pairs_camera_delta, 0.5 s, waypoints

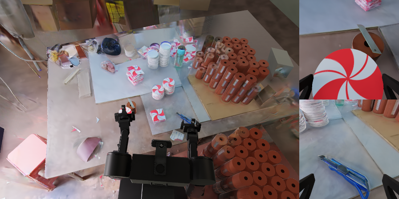R 308 169 1410, 7 -59 80, 100 8 -3, 99. L -186 103 1390, -11 -36 93, 99 -9 8, 97. Camera 1384, 2 -53 -85

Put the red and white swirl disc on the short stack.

L: position x=+154 y=-108 z=+58 rotation rx=-0.2 ry=+9.9 rz=+16.5 grip=-17
